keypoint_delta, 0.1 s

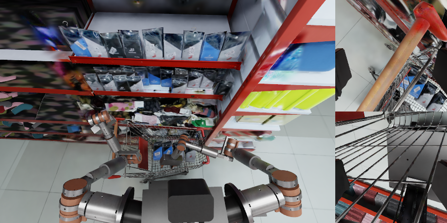R -8 1220 186, -34 90 -28, 94 35 1, 72. L -419 1008 431, -4 95 30, 76 -17 63, 72. Camera 1538, 0 88 48, 100 0 0

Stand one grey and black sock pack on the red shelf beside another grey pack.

R495500489500500499500500499 L500500500500500500500500500
